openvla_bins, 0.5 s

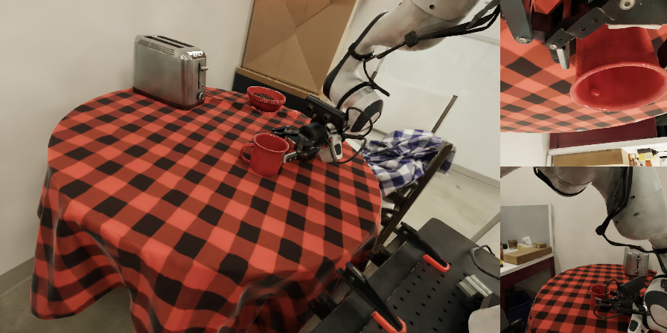R 56 -42 627, -85 30 -43, 52 55 -65, 88. Camera 345, 22 -81 -54

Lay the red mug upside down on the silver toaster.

128 128 127 127 129 127 255
